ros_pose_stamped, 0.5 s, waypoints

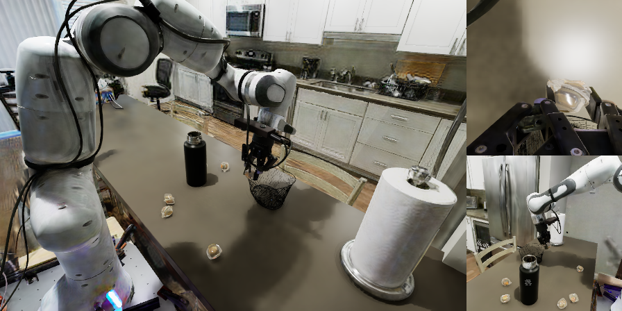R 493 -84 161, -38 0 -92, 1 100 -1, 38. Camera -15 -498 594, 62 62 -48, 72 -70 4
pose: {position: {x: 0.4929, y: -0.0837, z: 0.1609}, orientation: {x: -0.007, y: -0.981, z: 0.003, w: 0.194}}
gripper: {position: 0.0383}

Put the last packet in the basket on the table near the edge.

pose: {position: {x: 0.4768, y: -0.0828, z: 0.1664}, orientation: {x: 0.002, y: -0.982, z: 0.000, w: 0.191}}
gripper: {position: 0.0381}
